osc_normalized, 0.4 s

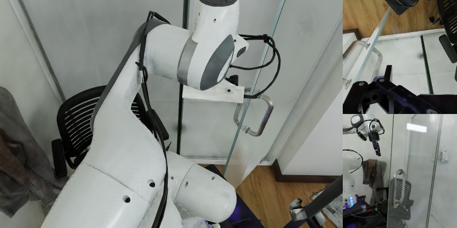R 168 -185 559, 19 -23 -96, 65 76 -5, 88. Camera -219 171 1043, 59 -34 -73, -50 -87 0

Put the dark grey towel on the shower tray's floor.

[0.005, 0.004, 0.001, 0.009, -0.003, 0.006, -0.99]
